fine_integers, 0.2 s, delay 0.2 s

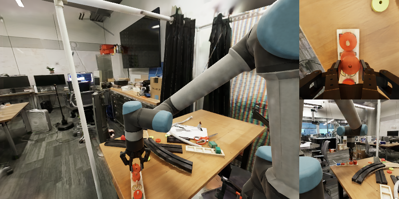R 415 295 79, -1 0 -100, -51 -86 1, 34. Camera 29 543 512, 73 -64 -25, -67 -75 -3
41536,29473,7934,30262,-8260,-120,3361

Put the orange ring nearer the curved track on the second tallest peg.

41715,29709,7685,30283,-8243,-90,2019
